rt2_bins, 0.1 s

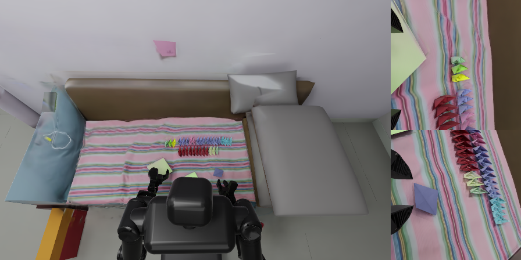R 266 -223 111, 75 11 -65, -10 -95 -28, 36. L 366 225 125, 80 -12 -58, -14 -99 1, 94. Camera -15 -11 1489, 46 -1 -89, -1 -100 1

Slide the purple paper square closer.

0 132 127 127 144 134 113 188 128 128 128 128 128 128 0
